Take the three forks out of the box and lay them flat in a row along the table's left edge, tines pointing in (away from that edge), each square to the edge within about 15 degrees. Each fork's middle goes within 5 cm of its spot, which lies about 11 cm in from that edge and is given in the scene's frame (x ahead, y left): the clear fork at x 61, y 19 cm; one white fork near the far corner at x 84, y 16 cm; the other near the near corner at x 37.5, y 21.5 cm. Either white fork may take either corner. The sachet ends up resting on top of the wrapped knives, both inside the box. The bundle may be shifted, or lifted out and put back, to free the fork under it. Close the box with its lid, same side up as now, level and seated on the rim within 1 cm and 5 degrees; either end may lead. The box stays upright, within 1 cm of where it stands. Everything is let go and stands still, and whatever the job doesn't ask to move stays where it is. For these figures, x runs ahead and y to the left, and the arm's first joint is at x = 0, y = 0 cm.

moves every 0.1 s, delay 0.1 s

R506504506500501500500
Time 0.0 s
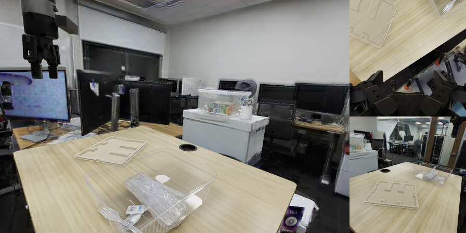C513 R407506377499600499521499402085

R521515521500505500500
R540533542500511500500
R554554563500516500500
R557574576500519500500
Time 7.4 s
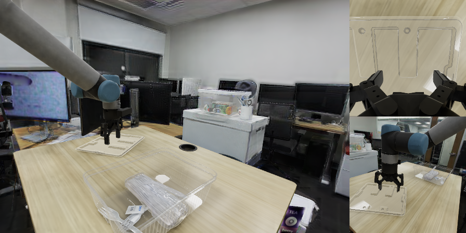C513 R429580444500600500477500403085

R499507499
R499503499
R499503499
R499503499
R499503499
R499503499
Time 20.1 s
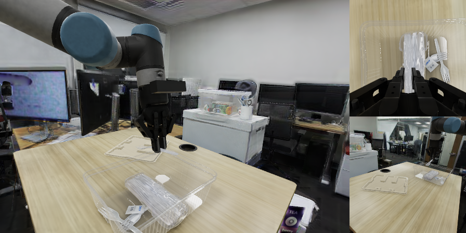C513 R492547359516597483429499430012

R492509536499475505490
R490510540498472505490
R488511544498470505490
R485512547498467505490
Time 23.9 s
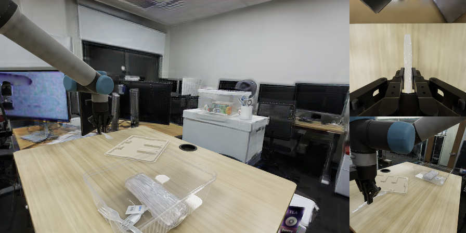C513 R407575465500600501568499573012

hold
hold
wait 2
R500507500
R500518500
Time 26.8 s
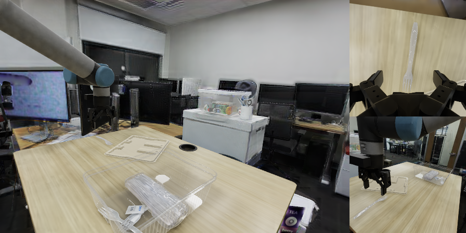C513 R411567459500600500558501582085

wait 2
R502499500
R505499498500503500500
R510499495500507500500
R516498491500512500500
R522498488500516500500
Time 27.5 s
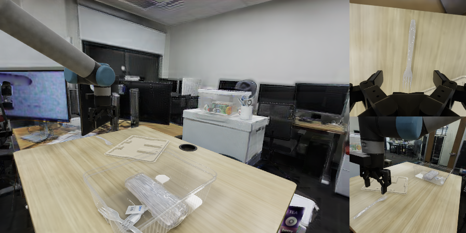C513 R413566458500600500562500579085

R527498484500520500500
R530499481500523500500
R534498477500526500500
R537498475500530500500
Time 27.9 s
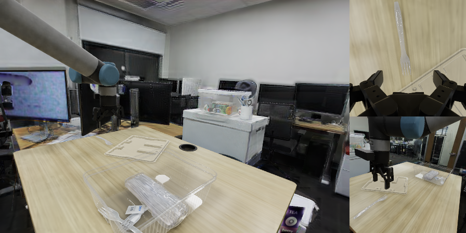C513 R423565453500600500579500561085

R540497471500533500500
R541497468500535500500
R543497464500536500500
R543497461500538500500
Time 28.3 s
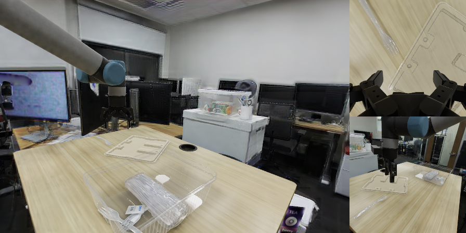C513 R438563443500600501597500524085

R544497458499540501500
R543497456500542501500
R543497454500543501500
R541496452500544500500
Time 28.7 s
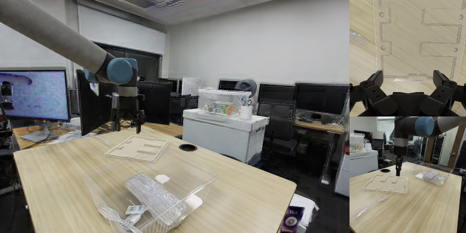C513 R453562428500600500597500474085

R540496450499544500500
R537497448499544500500
R535497446500544500500
R532497445500544500500
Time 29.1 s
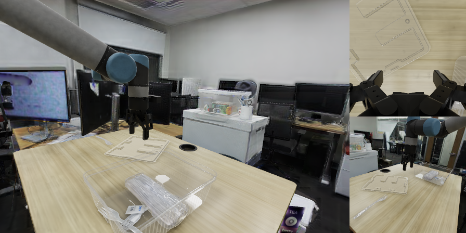C513 R468560410500600500569500427085

R530497445500543500500
R527498447500542501500
R524498447500541501500
R521498449500540501500
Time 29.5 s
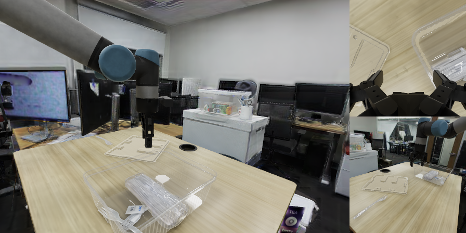C513 R479558391500600500522500402085

R518498450500538500500
R515499452500536500500
R512499454500534500500
R511499458500532501500
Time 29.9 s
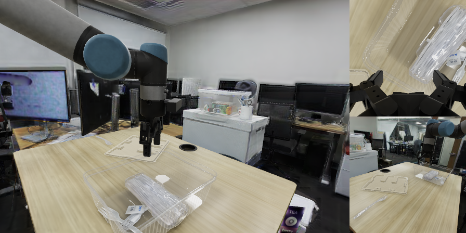C513 R486557374500600500475500403085

R509499461500529501500
R507500465500526501500
R505500469500523500500
R503501475500519500500
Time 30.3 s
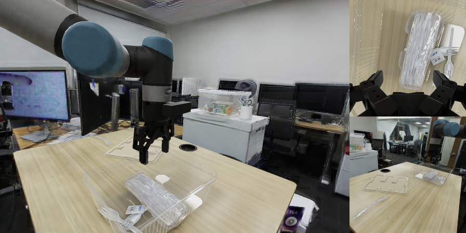C513 R489556360500600500442500418085

R502501480500515500500
R501501485500511500500
R500501490500507500500
R499501496500503501500
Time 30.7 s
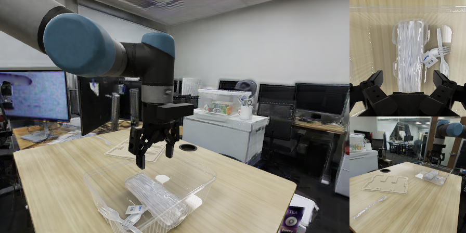C513 R490556353500600500429501430085

R499502499
R500502499
R500502499
R499502499
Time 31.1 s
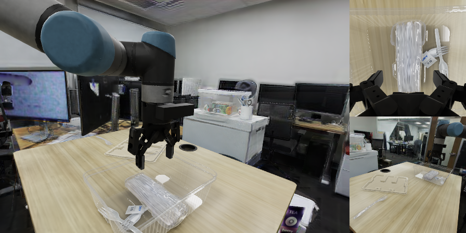C513 R490556353500600500428500431085

R499502500
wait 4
R502516500
R503549501
R501578501
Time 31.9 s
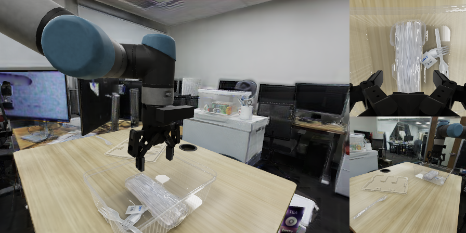C513 R491559353500600500428500431085

R497572500
R496539500
R498511500
hold
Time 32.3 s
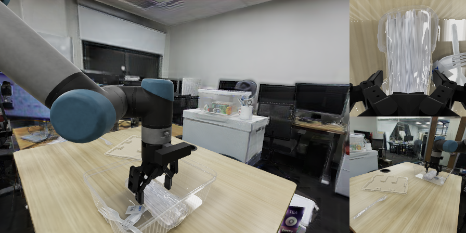C513 R490580352500600500427500431085

hold
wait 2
R500500501500500500460
R500499501500500500460
R500499500500500500460
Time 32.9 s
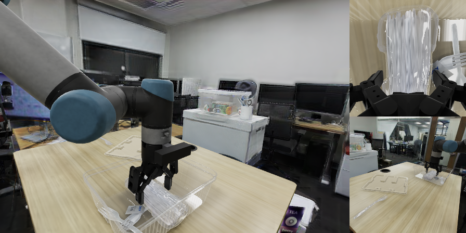C513 R490580352500600500427500431077

R500499500500500500460
R500499500500500500460
R500499500500500500460
R500499500500500500460
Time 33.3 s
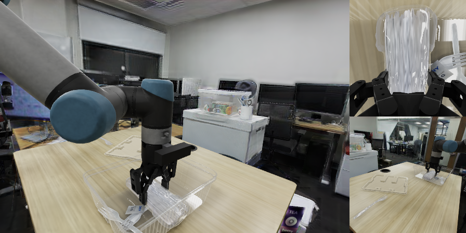C513 R490580352499600500427500431060

hold
R500495500
R500492500
R504483504504500494490
R508476507509500489490
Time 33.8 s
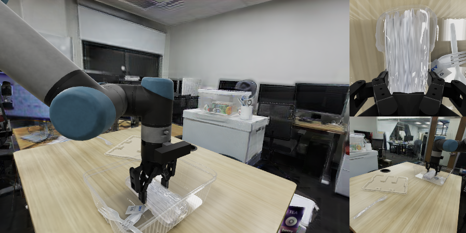C513 R490578353500600501427500431060

R515467513508500490490
R519465517504500496490
R515476513
R507489506
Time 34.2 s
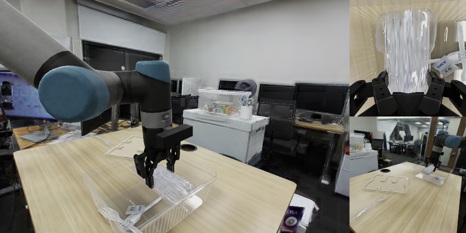C513 R495568357508599508428512432060

hold
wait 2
R508511507
R521534520
R525545525
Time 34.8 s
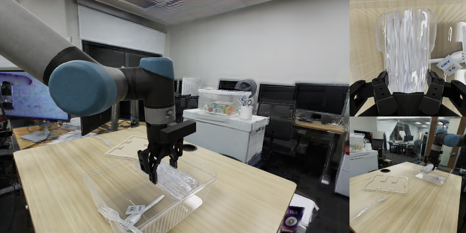C513 R497569359508599508428512432060

R517532517
R505511506
hold
hold
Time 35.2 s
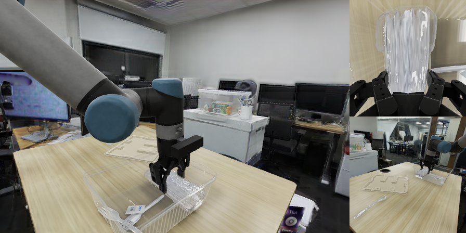C513 R502579364508599508428512432060

hold
R500500500500500500514
R500500500500500500508
R500496500500500500508
R500492500500500500505
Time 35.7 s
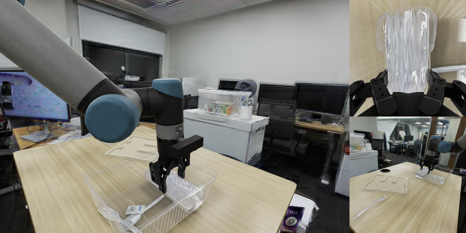C513 R502579365508599508428512432066

R498482498
R496474496
R493465494
R492462492
